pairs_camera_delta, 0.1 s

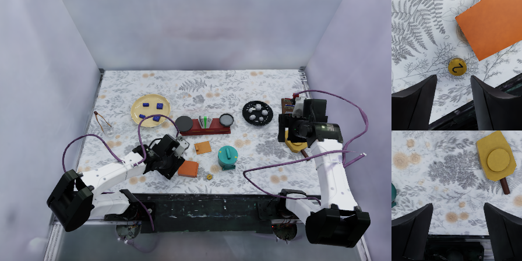R 359 20 879, 2 -9 100, 100 -1 -2, 71. L -115 163 962, 25 19 95, 76 58 -31, 47. Camera 968, -2 -50 -87

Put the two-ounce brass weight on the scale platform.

R: position x=+0 y=-2 z=-3 rotation rx=+0.4 ry=-0.1 rz=+0.4 grip=-1 | L: position x=+0 y=+7 z=+0 rotation rx=-1.5 ry=+0.2 rz=-0.6 grip=-1
